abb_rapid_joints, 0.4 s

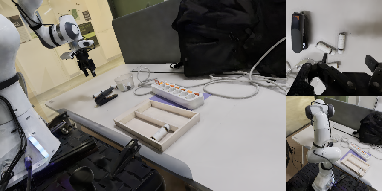R joints 43 31 0 -110 0 142 42, 458 428 130, 0 0 -100, -2 100 0, 89. Camera -19 -620 373, 56 73 -38, 68 -67 -29
MoveAbsJ [42.7,31.2,0.5,-110.3,-0.2,142.2,41.9], vmax, fine, tool0;
g_MoveTo 88.8;

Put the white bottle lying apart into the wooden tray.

MoveAbsJ [42.8,31.4,0.5,-110.1,-0.2,142.2,41.9], vmax, fine, tool0;
g_MoveTo 84.9;
